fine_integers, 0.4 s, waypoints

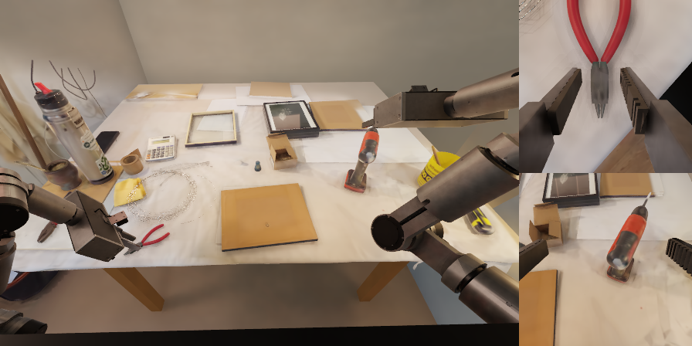R 580 -290 300, 76 0 -65, 0 -100 0, 92. L 453 337 30, 20 -23 -95, -76 -65 0, 30. Base. Head 0 45. Camera 144 4 573, 72 -1 -69, -2 -100 -1
57965,-29044,30025,-28525,19,-13123,9200,45264,33728,2990,27149,-12433,4241,2994,0,0,0,-3,7859

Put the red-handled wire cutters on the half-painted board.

57970,-29044,30022,-28523,16,-13124,9200,45241,33719,1365,27149,-12439,4232,3010,4,-2,3,-1,7838
